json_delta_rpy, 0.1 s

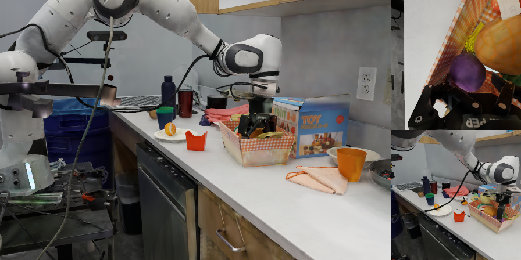R 669 -167 55, -12 -3 -99, 95 28 -13, 88. Camera 90 -1118 372, 36 91 -23, 93 -37 0

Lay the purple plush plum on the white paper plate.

{"arm": {"position": {"x": 1.2, "y": 0.0, "z": -3.2}}}
